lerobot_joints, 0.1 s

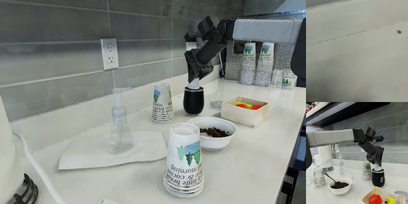R joints -7 134 140 -45 -1 0, 597 -72 149, 77 -9 -64, -12 -99 -1, 37. Camera 72 540 315, 76 -57 -31, -61 -79 -3
{"j1.pos": -7.1, "j2.pos": 133.8, "j3.pos": 139.6, "j4.pos": -45.4, "j5.pos": -0.6, "j6.pos": 0.4, "grip.pos": 50}

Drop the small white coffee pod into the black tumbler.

{"j1.pos": -7.3, "j2.pos": 134.4, "j3.pos": 140.0, "j4.pos": -46.1, "j5.pos": -0.4, "j6.pos": 0.4, "grip.pos": 25}
